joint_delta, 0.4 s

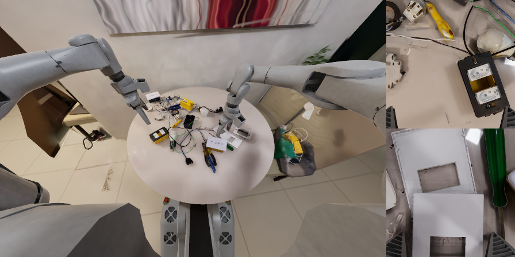R joints 31 -36 -98 -77 -70 75 23, 507 -182 19, 0 0 -100, -58 82 0, 93. L joints -30 70 79 -107 -12 57 -78, 518 302 173, 6 -16 -98, -94 -35 0, 119. Base. Head 0 51. Camera 47 25 625, 63 0 -77, 0 -100 -1

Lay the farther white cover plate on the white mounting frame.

R499503500503499498499501 B500500500 E500500
